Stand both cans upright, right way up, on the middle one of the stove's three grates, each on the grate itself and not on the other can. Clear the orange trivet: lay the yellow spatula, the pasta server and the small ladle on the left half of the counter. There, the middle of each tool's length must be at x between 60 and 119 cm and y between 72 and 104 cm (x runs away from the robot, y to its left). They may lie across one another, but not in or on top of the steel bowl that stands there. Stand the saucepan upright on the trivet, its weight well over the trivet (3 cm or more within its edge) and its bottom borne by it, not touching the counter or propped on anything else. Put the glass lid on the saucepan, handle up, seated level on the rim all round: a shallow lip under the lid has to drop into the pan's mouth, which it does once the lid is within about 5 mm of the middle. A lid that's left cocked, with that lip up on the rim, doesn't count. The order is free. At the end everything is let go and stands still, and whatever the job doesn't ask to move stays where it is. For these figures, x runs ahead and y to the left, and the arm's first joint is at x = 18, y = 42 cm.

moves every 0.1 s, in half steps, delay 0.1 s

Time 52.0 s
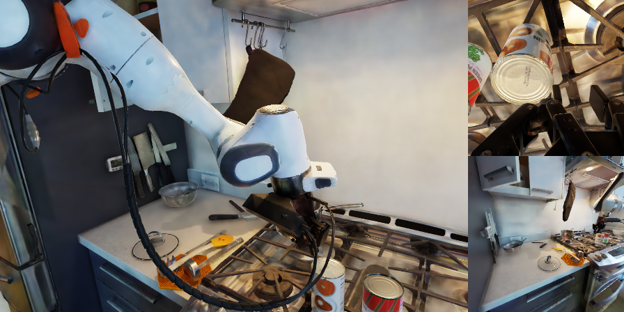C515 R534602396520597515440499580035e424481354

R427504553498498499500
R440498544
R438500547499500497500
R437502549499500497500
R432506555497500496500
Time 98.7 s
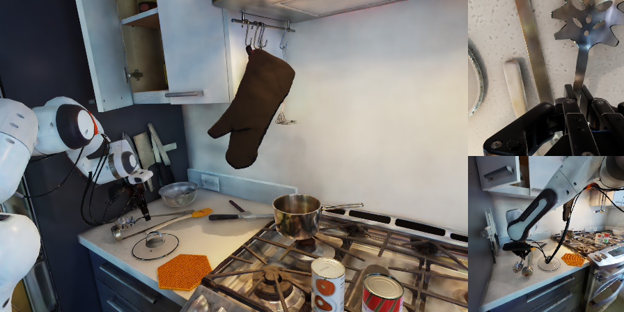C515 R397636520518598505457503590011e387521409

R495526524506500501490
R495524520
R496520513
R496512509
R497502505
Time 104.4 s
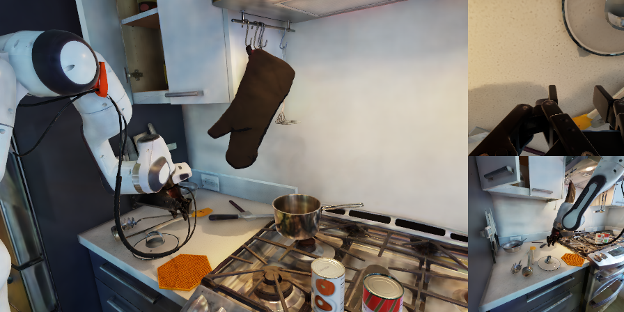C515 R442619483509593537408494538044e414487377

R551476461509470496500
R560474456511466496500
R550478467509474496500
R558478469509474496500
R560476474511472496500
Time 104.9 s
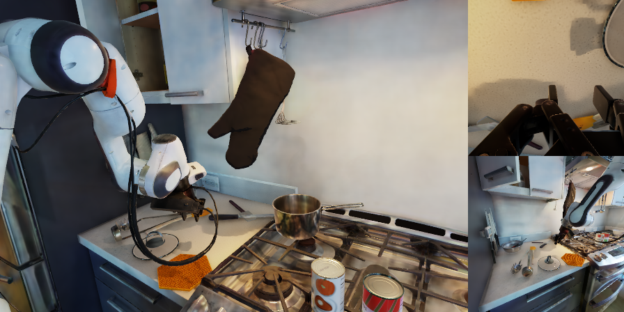C515 R453617474505591541402495521044e424486366

R567474473513468497500
R555482483510476498500
R564484485509474500500
R564482488509470500500
R574476486511466501500
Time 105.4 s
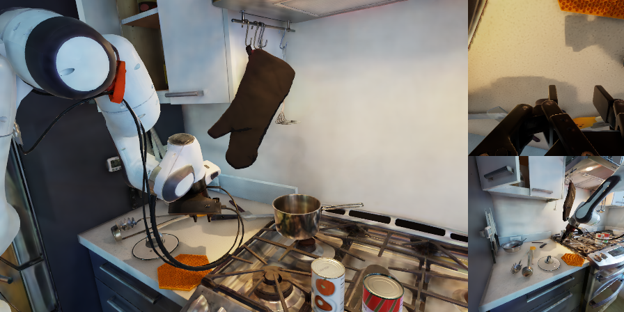C515 R465614465500589545400499503044e434487354

R567476496511474501500
R576472500511474501500
R581470503511470501500
R593466502512466499500
R582468505512474499500
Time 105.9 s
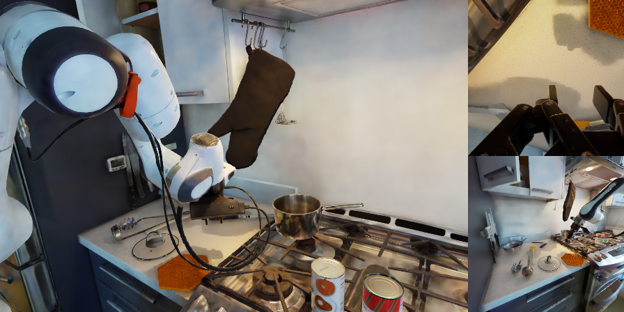C515 R475613459494588547401500488044e443490344

R589468505513474500500
R594468505513472500500
R604466503513468500500
R591468505513476500500
R598468505513476500500
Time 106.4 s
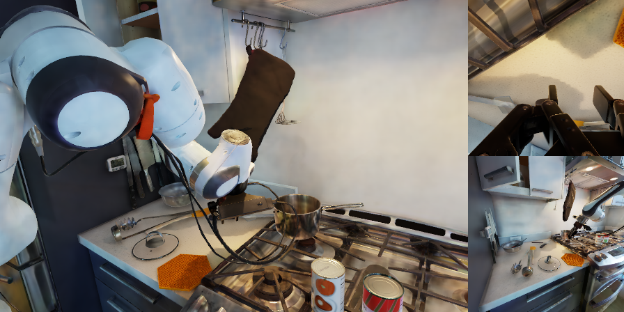C515 R490610455486586549405502469044e451497334

R601468504513474500500
R611466502514470498500
R598470505512478499500
R604472503512478499500
R607474500512476499500
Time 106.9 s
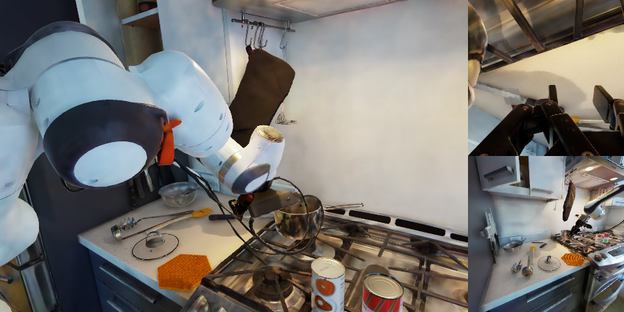C515 R503607454479584550411505455044e458506330

R619472499512472499500
R604476503510480498500
R602480506510482498500
R597486508508482497500
R593488506505482498500
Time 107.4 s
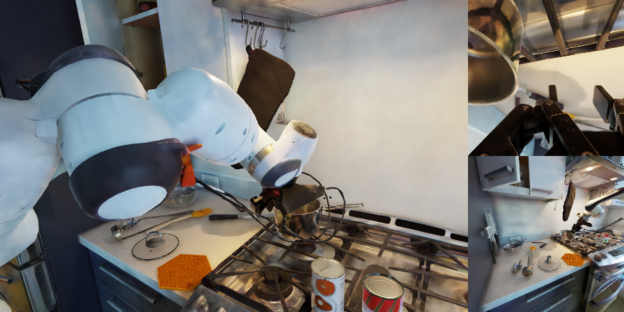C515 R516603453473582551419509443044e463514330

R590492503505484498500
R585498500504488497500
R577502498503492499500
R569504496501494498500
R562504493501494498500
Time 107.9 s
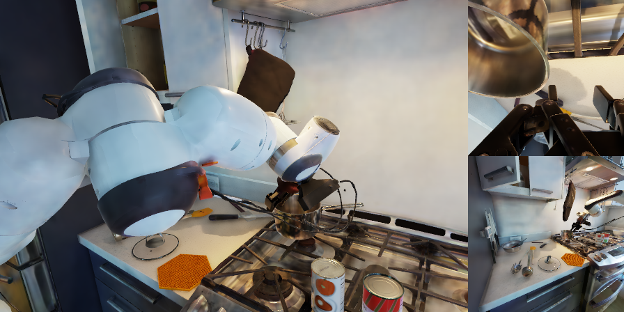C515 R524601454469580551424511436044e466520333

R558504491
R556504490498496499500
R557506488498496499500
R555506488
R548508488
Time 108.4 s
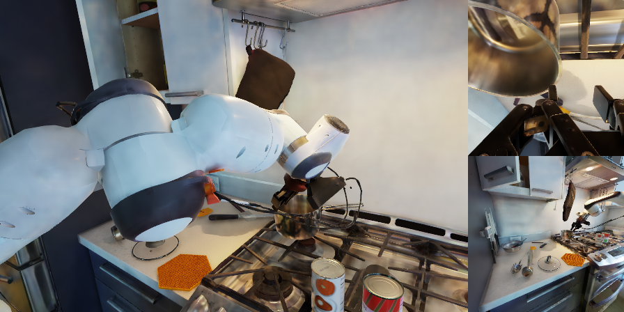C515 R528600455467580551427512433044e468524336

R542510488
R537510485
R535510484
R535510484
R534506486
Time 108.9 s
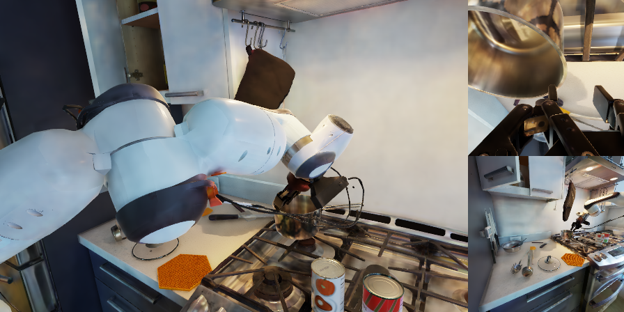C515 R530601454466580550427511432044e468525338

R529502492
R520498496
R510496498
R503496499
hold
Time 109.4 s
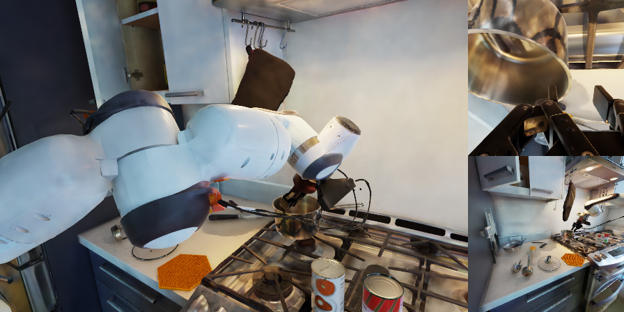C515 R534601453467580550427512433044e469527339

hold
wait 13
R492516507
R487530513
R485542521
R488546528
